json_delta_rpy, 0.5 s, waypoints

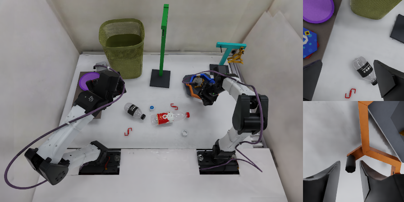R 312 -282 64, 17 32 -93, 86 -51 -2, 36. L 271 236 263, 83 18 -53, 29 -95 12, 90. Camera -190 44 943, 50 -1 -87, -1 -100 0

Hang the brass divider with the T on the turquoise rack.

{"right": {"position": {"x": 12.4, "y": -0.2, "z": 47.1}, "rotation": {"roll": -1.4, "pitch": -0.6, "yaw": 2.9}}, "left": {"position": {"x": 0.1, "y": 0.0, "z": 0.2}}}
